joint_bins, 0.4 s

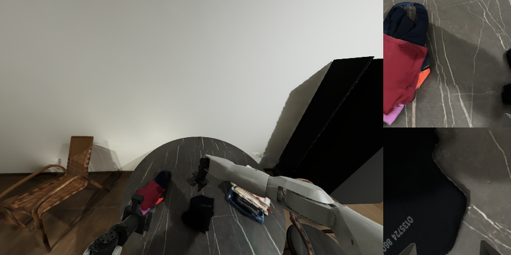R joints -60 -23 83 70 2 -5 72, 589 29 156, -21 28 -94, 80 60 0, 44. L joints -32 21 11 -133 17 47 10, 415 285 265, 78 -20 -59, -24 -97 0, 83. Torso joints -167. Base. Camera 152 65 870, 87 0 -49, 0 -100 0

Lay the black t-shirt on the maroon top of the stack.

128 103 122 158 124 107 127 129 152 148 101 143 133 143 122 221 128 128 128 128
